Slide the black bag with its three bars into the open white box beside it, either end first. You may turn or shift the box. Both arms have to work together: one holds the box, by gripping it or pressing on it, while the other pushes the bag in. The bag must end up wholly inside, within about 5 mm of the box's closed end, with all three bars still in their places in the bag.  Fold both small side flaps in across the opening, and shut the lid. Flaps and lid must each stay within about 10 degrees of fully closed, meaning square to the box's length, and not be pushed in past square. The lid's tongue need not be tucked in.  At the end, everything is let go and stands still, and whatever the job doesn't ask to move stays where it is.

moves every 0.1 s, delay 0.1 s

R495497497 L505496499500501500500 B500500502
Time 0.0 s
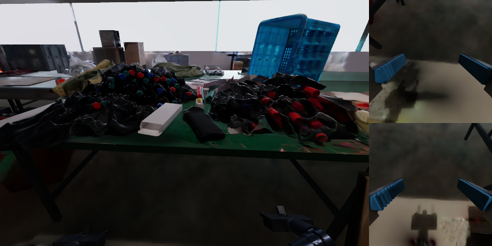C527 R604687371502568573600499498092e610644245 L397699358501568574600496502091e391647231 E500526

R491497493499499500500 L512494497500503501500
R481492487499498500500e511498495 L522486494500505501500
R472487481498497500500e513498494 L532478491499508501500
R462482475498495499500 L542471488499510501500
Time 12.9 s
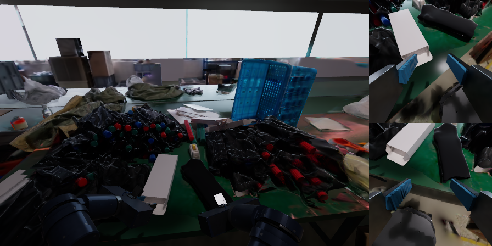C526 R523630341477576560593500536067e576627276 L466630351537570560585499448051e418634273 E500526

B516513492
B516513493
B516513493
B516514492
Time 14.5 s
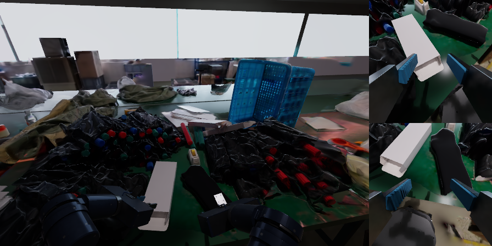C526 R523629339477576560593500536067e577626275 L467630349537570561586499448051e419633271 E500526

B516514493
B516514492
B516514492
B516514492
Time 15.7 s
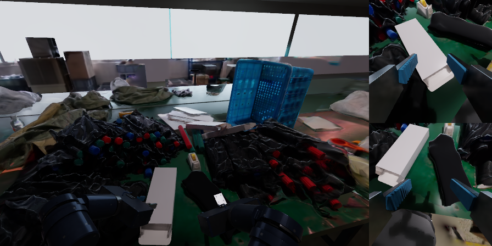C526 R523629341478576560594500535067e576626275 L467629351538570560585499447051e418633274 E500526

B515514493
B515514493
B516514492
B516514492
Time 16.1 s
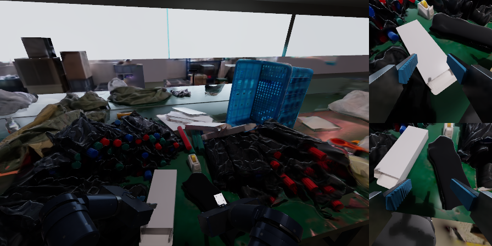C526 R526630343478576560594500535067e578627277 L470630353538570560585499447051e421634276 E500526

B516514492
B516514492
B516514493
B516514493
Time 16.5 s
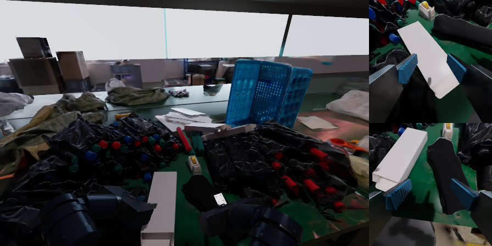C526 R524628342477576560594500535067e576625277 L468628353538570560585499447051e419631275 E500526

B516514493
B516514493
B516514492
B516514492
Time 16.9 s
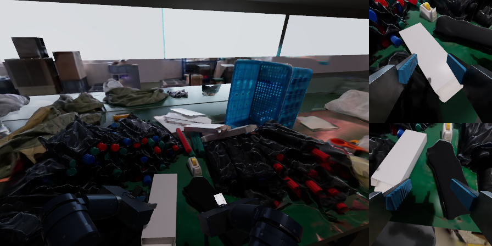C527 R525632340477576560594500535067e577629276 L468632351538570560585499447051e420635273 E500526

B516514492
B515513492
B515513492
B515513493
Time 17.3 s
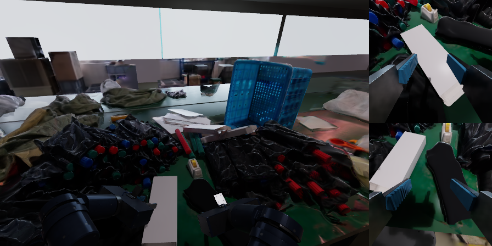C526 R522629341477576560594500535067e575626276 L466630352538570560585499447051e417633274 E500526

B516514493
B516514492
B516514492
B516514492
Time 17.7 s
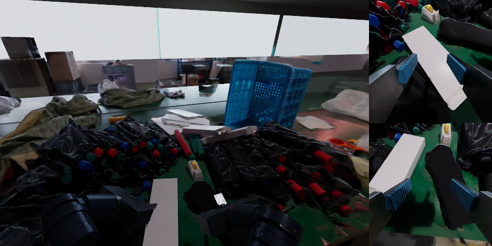C526 R521631342477576560593500536067e574628278 L465631352537570561586499448051e417635274 E500526

B516514492
B516514493
B516514493
B512511495
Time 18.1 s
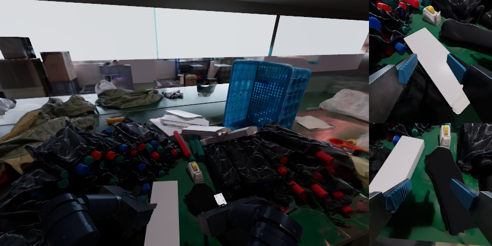C526 R524633341478576561594500534067e576631276 L468634352538570560585499447051e418637274 E500526

B508508497
B504505498
hold
hold
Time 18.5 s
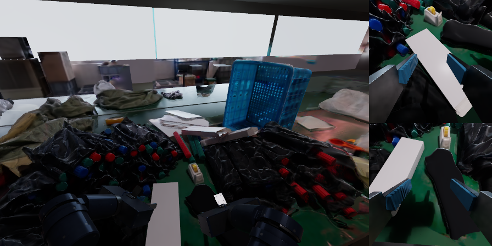C526 R522631340477576560593500536067e575628275 L466631350537570560585499448051e418634272 E500527

hold
E471683
E471683
E490638
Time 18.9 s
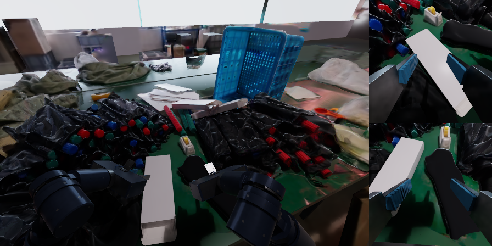C535 R518626339474576559591500541067e575623278 L461626346534570562588499453051e418630266 E496539

E500567
E500516
hold
hold
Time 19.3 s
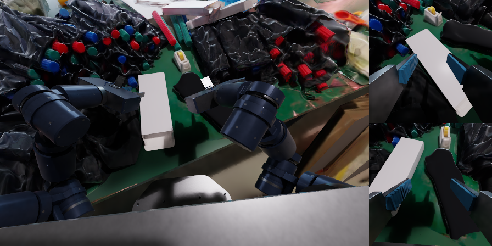C563 R515619339472576558590500544067e573616279 L458619344532570563589499455051e417622262 E494563

R498502505500500499485 L501501505499499499481
R497503510500499499485 L501503510499498498481
R493508520500498498500 L502507523499495497495
R490511530501497497500e509489521 L503510534498493496500
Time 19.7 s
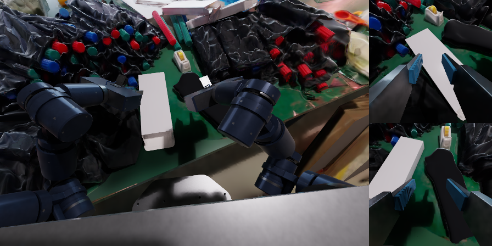C563 R514620342472577558590499544053e574615281 L458621348531571563591498458033e417622263 E494563

R487513539501496496500e510484527 L504512543497492494500e498490515
R486515546500496495500 L505513550497490493500e497486519
R486515547500496495500 L505513552498490494500
R485515547500496495500 L505515552497490494500
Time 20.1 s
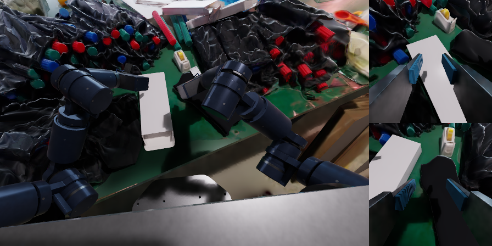C563 R508627360475579556587493549052e576608290 L460627367529571564595488471033e417617269 E494563

R484515547501496496500e497470525 L506514552497490493500
R484514548501495496500e494466524 L505513553498490493500e498473528
R488512541500496496500 L505511545498491494500e495473527
R490511535500498496500 L503508538498492496500
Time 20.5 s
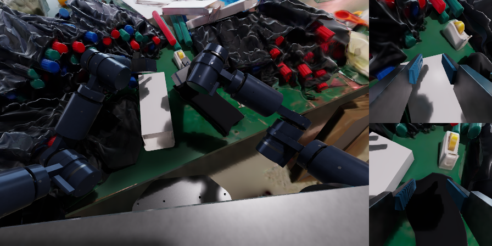C563 R503635380477580555582486555052e574597299 L463634389526571565596477487033e419607279 E494563

R491506523501498498500 L501504526499495497500
R494502513501499499500 L502501516500498498500
R496500506e499489505 L501501507e494493507
R499499501e503493505 L501499501e494498503
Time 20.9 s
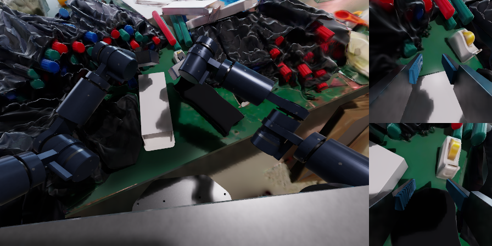C563 R499638389478581555580484557052e568589301 L463637399525571566596473494033e420599285 E494563

L500499500
hold
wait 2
R499506500 L499505501
R499513500 L499511501
